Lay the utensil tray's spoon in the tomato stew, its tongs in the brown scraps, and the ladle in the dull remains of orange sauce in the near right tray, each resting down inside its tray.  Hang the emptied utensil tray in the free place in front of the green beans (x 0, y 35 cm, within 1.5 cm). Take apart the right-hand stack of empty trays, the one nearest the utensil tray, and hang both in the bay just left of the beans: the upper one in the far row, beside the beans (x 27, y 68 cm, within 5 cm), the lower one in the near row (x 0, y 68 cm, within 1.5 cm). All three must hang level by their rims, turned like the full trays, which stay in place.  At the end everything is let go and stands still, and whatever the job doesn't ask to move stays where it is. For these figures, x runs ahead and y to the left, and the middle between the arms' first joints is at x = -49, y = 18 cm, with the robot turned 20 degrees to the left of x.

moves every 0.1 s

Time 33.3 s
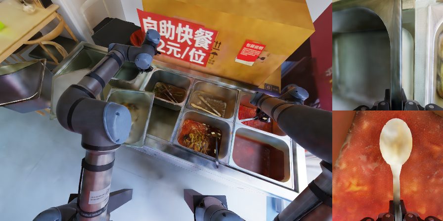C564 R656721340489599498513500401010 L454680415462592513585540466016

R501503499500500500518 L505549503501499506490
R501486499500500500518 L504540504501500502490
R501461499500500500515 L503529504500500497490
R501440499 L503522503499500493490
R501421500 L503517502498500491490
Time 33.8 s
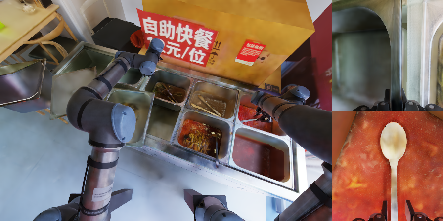C564 R655718339488599498513499401028 L456690417461591514585542467016

R501410501 L502512502498500491490
R501405501 L501509501499500494490
R501404500 L501507500499500496490
R501416500 L500505500
R501428500 L500504499
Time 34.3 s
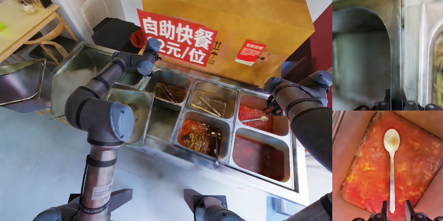C564 R656690339488599498513499401028 L456693417467594513588535467016

R501450500 L500503499
R501467500 L500503499
R501481500 L500502499
R501489500 L500502499
R501494500 L500502499
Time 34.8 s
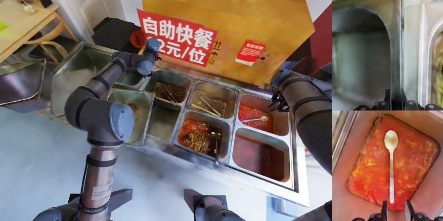C564 R656679339488599498513500401028 L456693417468594513588534467016

R501498500
hold
R500502500
R500503500
R500503500
R500503500
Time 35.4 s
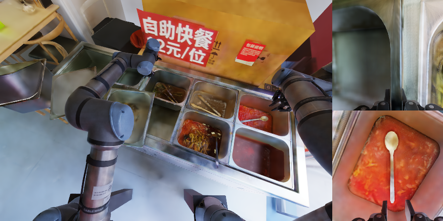C564 R656678340489599499513500401028 L456693417468594512588534466016

R500503500
R500503500
R500502499
R499502499
R500500500
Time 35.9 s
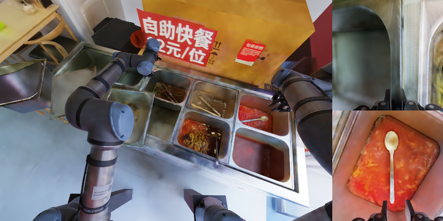C564 R656679339489599498513500401028 L456693417468594512588535466016

R500500500
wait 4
R489496499501498501500 L500497500500500500514
R479493497502496501500 L500495500500500500512
R455487493504490503500 L500493500500500500531
R435479491506485504500 L500491500500500500531
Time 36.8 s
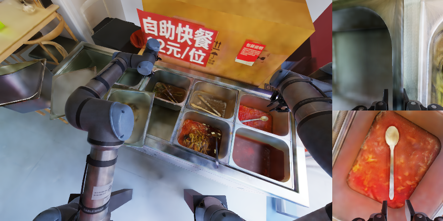C564 R651678339487599499516501401028 L456693417468594512588535466024

R416474488508481505500 L503481500500500500526
R404471486509478506500 L506473499500500500518
R396469485509476507500 L509455495500499500507
R391468484510475507500 L512439492
R389468483510474508500 L501426487500495499500
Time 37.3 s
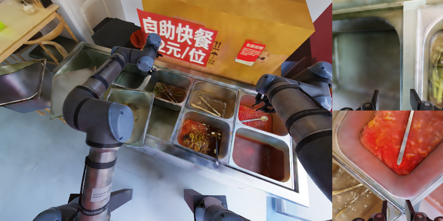C564 R623670336481598504538511408028 L458684416468594512588535467047

R388468483510474508500 L488418482500492498500
R388468482510474508500 L473416478500489497500
R388467482510474508500 L460416476500486497500
R388467482510474507500 L449420473500484497500
R388467482510474507500 L444424470500483496500
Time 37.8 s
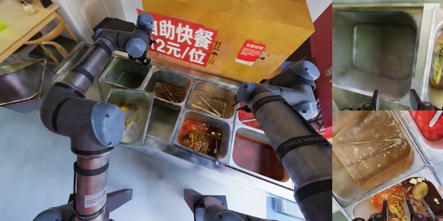C564 R589660332472596508559524423028 L450659410469595508592532477047

R388467482510474507500 L437431466500482496500
R388468481510474508500 L433436462500481496500
R388468481509474508500 L428447457500480496500
R388469481509474508500 L425456453500479496500
R387471481509475507500 L422467449500479495500
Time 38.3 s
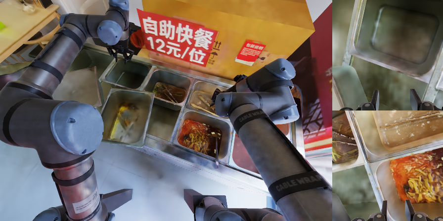C564 R555651328462592508575536444028 L430641400472596503596528496047

R387474481509476507500 L420476446500479495500
R386477480508477507507 L419483444500479495500
R386480480508479507507 L418487443500479495500
R385484480507480506513 L420489443500480496500
R385487480507481506512 L422491444500480496500
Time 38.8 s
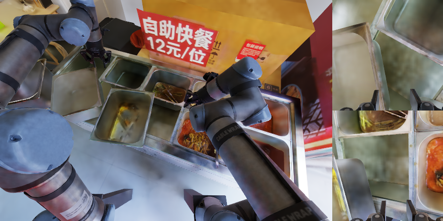C564 R521644324455589506583545467033 L405635384476597497596524517047

R388491480506483505515 L433493452500483496500
R391494481506485505512 L443494459500486497500
R408497483505488504512 L461496472500490498500
R423500486504490503509 L476497482500494499500
R448500490502493502506 L487499490500496499500
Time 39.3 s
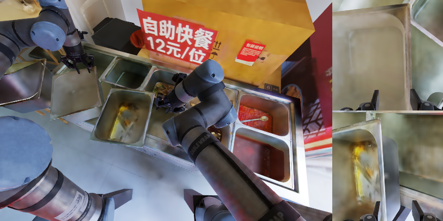C564 R492642320450587505585550481047 L390633374480598494593521529047

R468501493501496501500 L493499494
R482500496 L496500497
R491499498 L498500498
R496500499
R498500500
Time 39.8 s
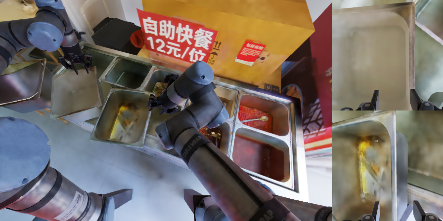C564 R485642319449586503585550484050 L388633373480598494593521531047

hold
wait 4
R496508500
R491515500
R482532500
R474546500500499501500
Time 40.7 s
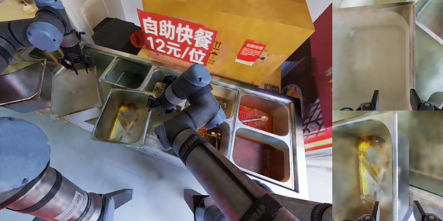C564 R482646319449586504585551485050 L388633373480598494593521531047

R469555501
R466559501
R469554500
R473547500
R482532499500500500479
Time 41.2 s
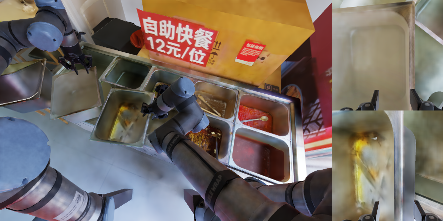C564 R473662320448586503585551485050 L388633373480598494593521531047

R489520499500500500479
R495510499500500500460
R498505499500500500460
R499503499500500500460
R500502499500500500471
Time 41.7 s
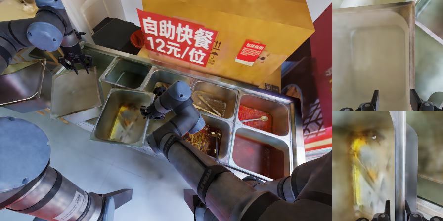C564 R471665320448586504584552485018 L388633373480598494593521531047

R500501499499500500480
R500501499499500500485
R500501499499500500485
R500501499499500500485
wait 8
R501491500501500500490
R502482501502500500490
R504479504502497500490
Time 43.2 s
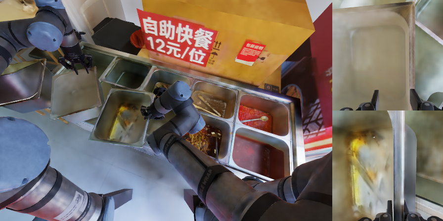C564 R471665320449586503585551485015 L388633373480598494593521531047

R504476508502495500490
R511480520501486500490
R518485530501479500490
R524489542501470500490
R528493550501465499490
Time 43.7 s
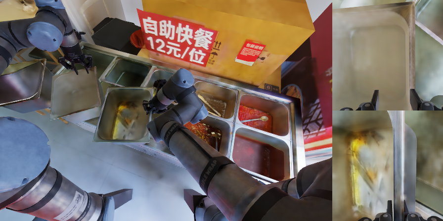C564 R474660325449586498586551497015 L388633373480598494593521531047

R529494554501461500490
R528495556501459500490
R526495555501458500490
R523496554501457500490
R520496552501457500490
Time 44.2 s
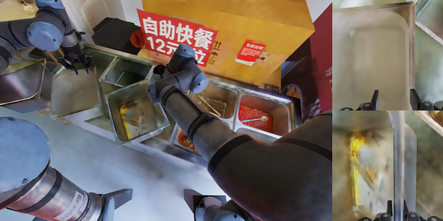C564 R484659342457587477579549537015 L388633373480598494593521531047

R517497550501457500490
R514497548501457500490
R512498545500456500490
R509499540500458500490
R507501536500459500490
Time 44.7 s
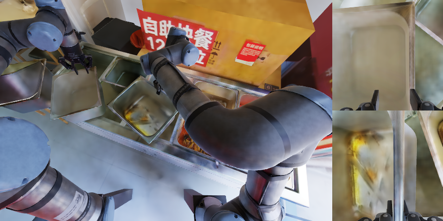C564 R488659357472588461555548568015 L388633373480598494593521531047

R504508528500467500490
R501515521500474500490
R496523515500481500490
R493528511501487500490
R493531507502491500490
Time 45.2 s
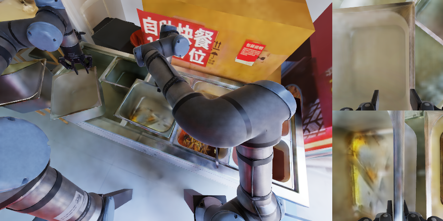C564 R488664363483588455535548580015 L388633373480598494593521531047

R494532505502494500490
R496532503503497500490
R499532502503498499490
R500531501504499499490
R500531500504500499490
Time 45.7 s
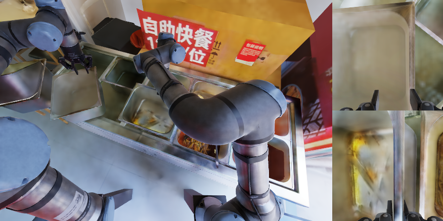C564 R487674364485589458532545583015 L388633373480598494593521531047

R500530499504500500490
R500529498503500500490
R500528498503500500490
R501527499503500500490
R500528498
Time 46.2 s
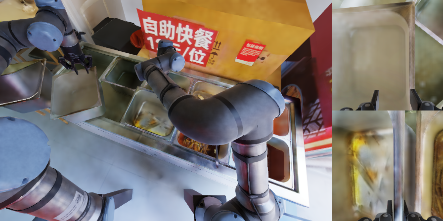C564 R487683364486591461532542585015 L388633373480598494593521531047

R500529497503500500490
R501526500504500499490
R502523503505500499490
R502518505505500498490
R502514506504500498490
